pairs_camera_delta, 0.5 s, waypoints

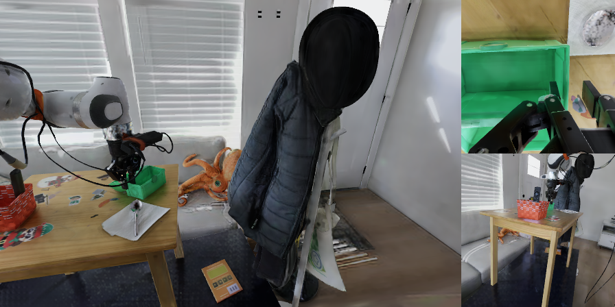R -351 103 771, -1 93 38, -36 35 -86, 30. Camera 463, 1 -92 -39

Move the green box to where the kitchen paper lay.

position x=-3 y=+3 z=+8 rotation rx=+0.6 ry=+0.0 rz=+0.0 grip=-30
